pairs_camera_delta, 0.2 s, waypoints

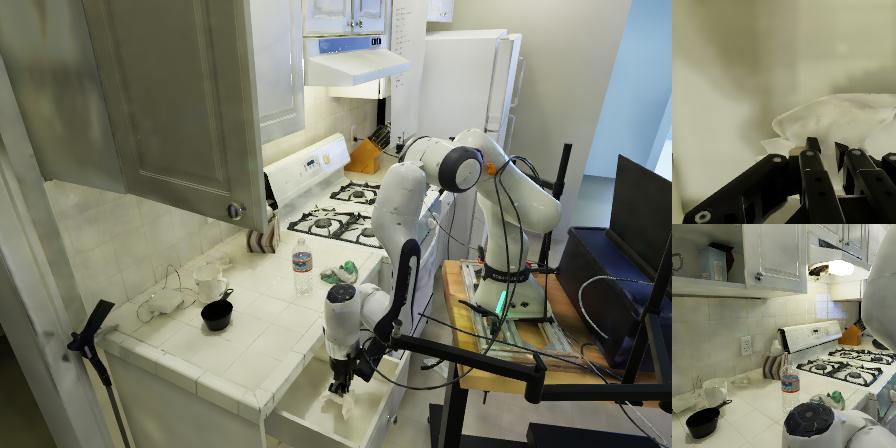R 22 470 1107, 3 90 44, -45 40 -80, 13. Camera 780, 0 -90 -43

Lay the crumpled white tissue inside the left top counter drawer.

position x=-10 y=+14 z=+5 rotation rx=-0.4 ry=-0.6 rz=+1.3 grip=-13
